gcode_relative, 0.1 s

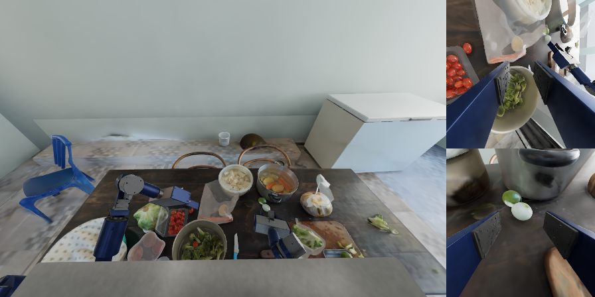R 492 -256 63, 76 -19 -61, -24 -97 1, 60. L 450 131 228, 14 -59 -79, -22 -80 56, 33. Base. Camera 115 -2 858, 76 -1 -65, -1 -100 0

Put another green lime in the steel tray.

T1 G91 G1 X2.1 Y-0.7 Z-2.3 A0.0 B0.0 C0.0 S60.1
T2 G91 G1 X0.0 Y0.0 Z0.0 A0.0 B0.0 C0.0 S33.3
